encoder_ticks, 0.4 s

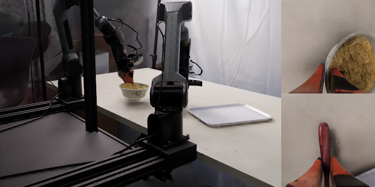R joints 40 122 -84 2 57 -2, 304 -31 28, -1 -1 -100, 66 -75 0, 11. L joints -9 84 -32 -40 43 38, 209 178 61, 7 -43 -90, -27 -88 39, 6. Camera -560 -901 377, 59 77 -26, 79 -61 0
2504,3439,1096,2075,2697,2021,11,1947,3000,1686,1591,2540,2476,6

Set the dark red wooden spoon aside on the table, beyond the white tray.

2502,3429,1079,2074,2720,2022,0,1950,2981,1667,1599,2567,2456,0
